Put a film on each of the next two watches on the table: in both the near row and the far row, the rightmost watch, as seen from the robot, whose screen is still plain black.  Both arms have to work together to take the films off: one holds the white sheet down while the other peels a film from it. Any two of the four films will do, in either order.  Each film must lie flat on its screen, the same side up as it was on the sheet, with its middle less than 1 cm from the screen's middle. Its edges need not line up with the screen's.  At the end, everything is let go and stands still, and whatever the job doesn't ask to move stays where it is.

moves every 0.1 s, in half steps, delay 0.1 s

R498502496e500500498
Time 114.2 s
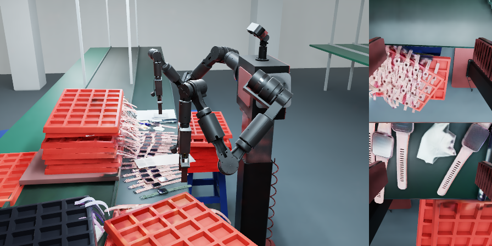C520 R460687803503600502492499600087e502653832 L498682578497600500488499599087e541655557

R493506475500500502500e497502488 L502502504
R487512456503500506500e497504475 L502502504
R481518436505500511500e494504465
R477520415505500513500e493504455
R477520397504498515500e491504449
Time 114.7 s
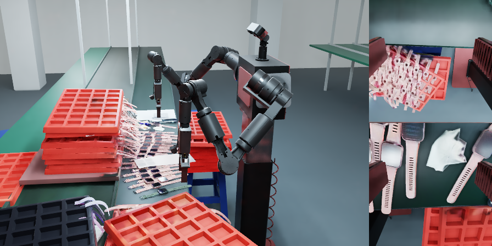C520 R457691793498600506495493600087e501654827 L498682578497600500488499599087e541655557

R478518383502496518500e492502443
R480514371501494524500e494500441
R485508362501492526500e494498439
R491500354497490528500e493494437
R498492347495486532500e494492439
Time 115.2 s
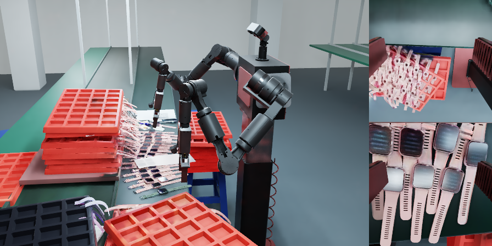C520 R452695758473596507494491599087e500654812 L498682578497600500488499599087e541655557

R506486352493486531500e494490443
R513480357489484529500e496488445
R520476367487484525500e495488451
R524476384490484523500e496486457
R525476402490486519500e496488463
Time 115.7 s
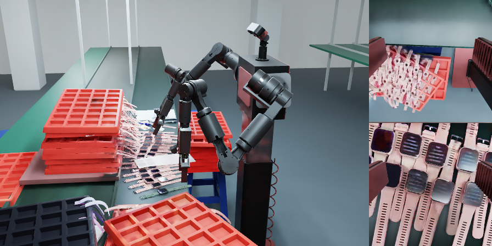C520 R455692728452588496485496599087e499652801 L498682578497600500488499599087e541655557

R522480424490488515500e497490474
R515486453495492510500e498494484
R506492479e499496490
R501494488
R501496492
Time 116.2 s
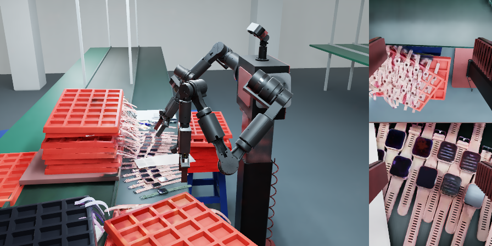C520 R458690719446584491481498598087e499650797 L498682578497600500488499599087e541655557

R501496494
R501496494
R501496494
R500496496
R502498496
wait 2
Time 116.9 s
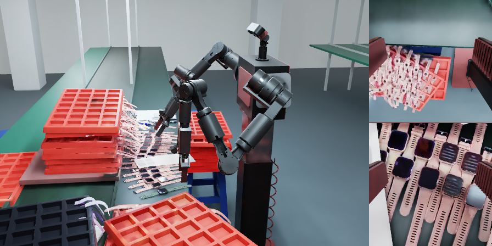C520 R458689718446584490480499598087e499651795 L498682578497600500488499599087e541655557

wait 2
R494506483498498500500e505504494
R482520440496494502500e517512474
R471540394494488503500e532518447
R472554366495484506500e543522432
R478558367499482510500e550518427
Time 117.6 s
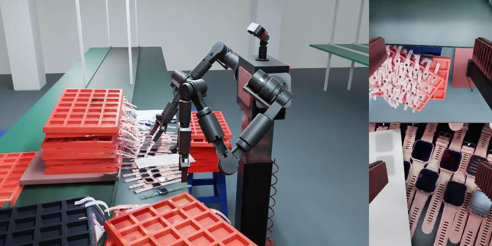C520 R452695698445581483472502596087e503653789 L498682578497600500488499599087e541655557

R490554384501482510500e545514436
R500536428499488506500e530508461
R503516470e514504483
R501504494
hold
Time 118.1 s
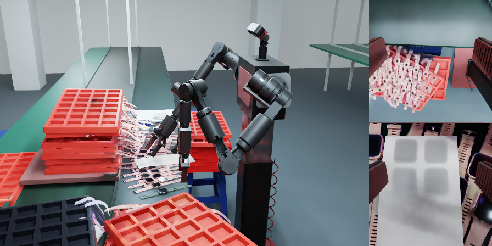C520 R451703681442578477463500593087e510655779 L498682578497600500488499599087e541655557

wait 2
L495504508502500500500e502502502
L482516532510502503500e505510511
L465528567519506506500e510520521
L449538597527508509500e515530530
L439544622533508514500e520536538
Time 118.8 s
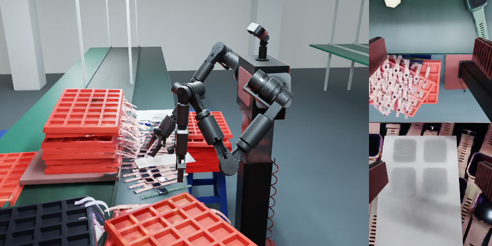C520 R451703682442578477463500593087e510655779 L490687591492599513493487599087e543659561

L431546637537506516500e527542547
L426544645539506516500e531542554
L422538647538504518500e534542556
L423530641536500522500e538540558
L428526631534498522500e542538559
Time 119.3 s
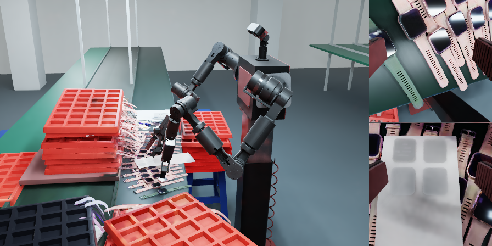C520 R451703682442578477463500593087e510655779 L469696627476586545503454589087e551669573

L431520619532496521500e542534557
L439516604528496521500e540528555
L449514585524494519500e537524548
L459510564519494514500e532516540
L471508545513496509500e523512531
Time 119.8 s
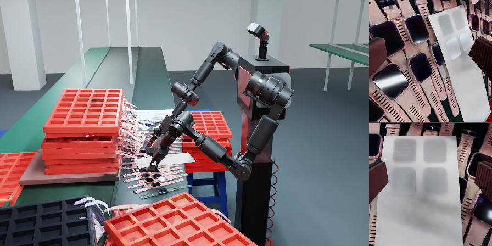C520 R451703682442578477463500593087e510655779 L454700652460567562510436576087e560676585

L483504524507496507500e514506520
L495502510e507502507
hold
hold
hold
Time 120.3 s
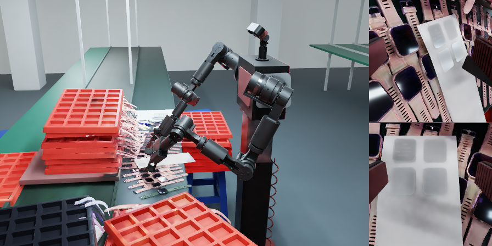C520 R451703682442578477463500593087e510655779 L452701655457564563511434574087e562677588

hold
R500502500500500500460 L497502506500500500460
R500502500502500500460 L495504510500500500460
R500504502502500500464 L492504515500502500460e488494483
R498504502500500500484 L492506517500502500460e486492476
R498504502 L490508515498500500461
R500504500 L492508517498500500474
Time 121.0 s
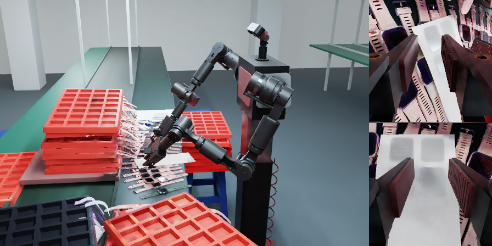C520 R450704682442579478463500593040e510655779 L450702659457565563511434574007e561676586

R500504500 L495504513500500500493
Re489492505 L495504512e494494481
R500502500e487492505 L493506511e492492477
R500506502 L495508510
L497506506
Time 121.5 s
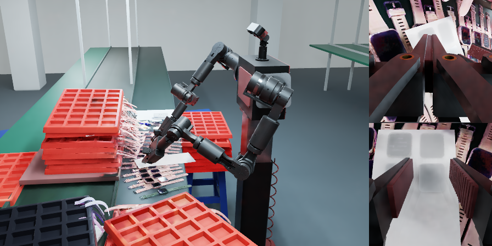C520 R450705683443579478463499593040e509655780 L448703662457564563511434574000e559675585

R500502500 L497504506
R500502502 L497506508
R500504502 L497508508e494494483
L497506506e494494479
R498504500 L498506500
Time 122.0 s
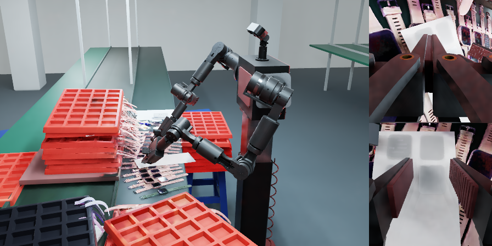C520 R450705682442579478463499593040e509655780 L447705664457564563511434574000e559675584

R498504502 L500506500
R500506502 L500508502
R500506502 L500506502
R500504502 L500506502
R500504502 L500506500e498496486
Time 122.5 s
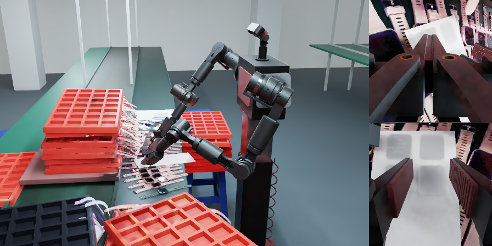C520 R450706683442579477463500593040e509655780 L447706664457564563511434574000e558674583

R500504502 L500506500e498496484
Re492494503 L500506498
R500504500e490494503 L500506500
R498504502 L500506500
L500506500
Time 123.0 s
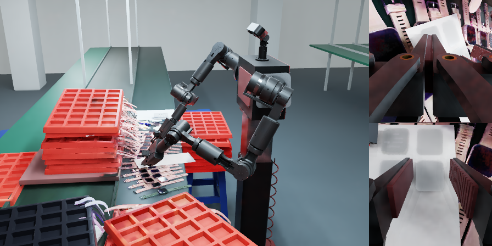C520 R450708683443579478463499593040e509655781 L447707664457564563511434574000e559674581

R500502502 L502504500
R500504500 L502504500
L500504500
L500504500
L500504500
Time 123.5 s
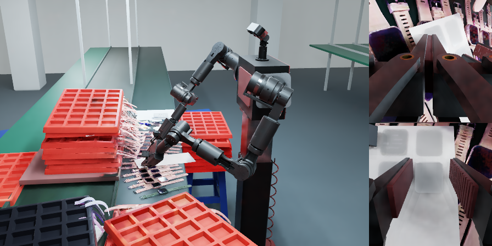C520 R450708683443579478463499593040e509655781 L447709663457565563511434575000e559674581

Le497496490
Le497496490
hold
hold
hold
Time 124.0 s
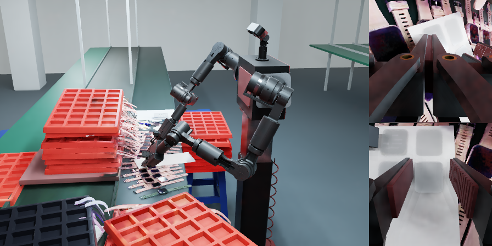C520 R450708683443579478463499593040e509655781 L447709664457564563511434574000e559674580

R500504498
R500506496500498500500
R500506498
R500506500
R500504500
R500504500
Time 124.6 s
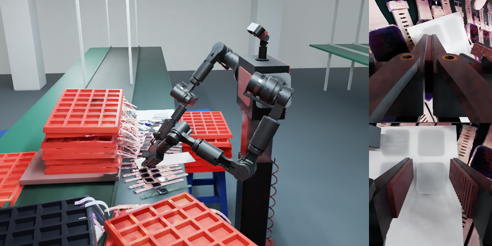C520 R450709683443579477463500593040e509655781 L447709664457564563511434574000e559674580

R500502500500500500487
R500500500500500500487
R500500500500500500491
hold
hold
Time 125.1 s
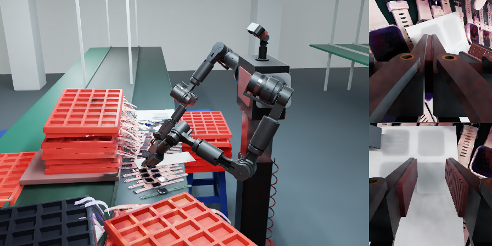C520 R449709682443578477462500593031e508655781 L447709664457564563511434574000e559674580

hold
R500496500
R500490500
R500482500
R502478500
R502474500
R502472500
R500472500
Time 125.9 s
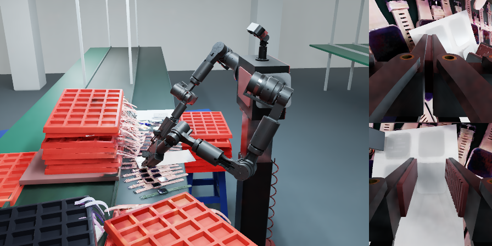C520 R450704683443579477462500593031e508654781 L447709664457564563511434574000e559674580

R502472500
R500482500
R500494498
hold
hold
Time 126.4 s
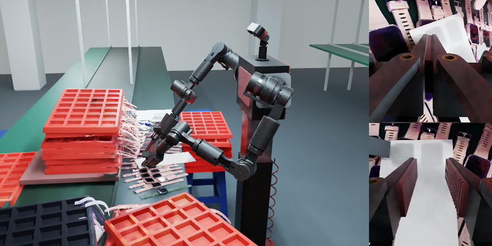C520 R450701683443579477462500593031e507653781 L447709664457564563511434574000e559674580

R501502514500506500500e500500504
R506508553502520498500e499504512
R514512594502536496500e500508518
R519512621502546498500e501510524
R523508627502548502500e501512526
R523502609502542504500e502510522
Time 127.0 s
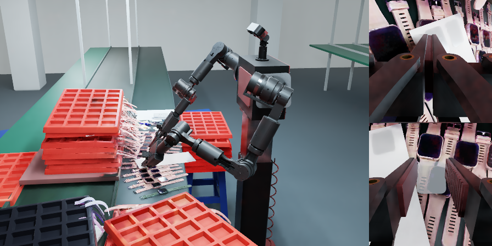C520 R454702706439579497496501600031e507654784 L447709664457564563511434574000e559674580

R515500570502528502500e501506512
R507500529500510502500e499502506
R501500506
hold
hold
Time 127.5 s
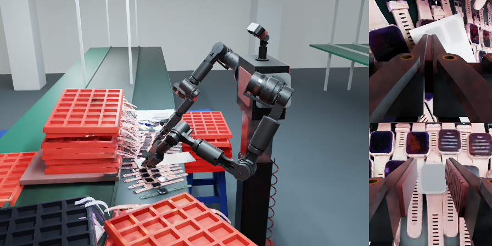C520 R456702716438578505508500600031e507655787 L447709664457564563511434574000e559674580

hold
R494510501
R489518505
R491514505
R493514505
R492516503500498500500
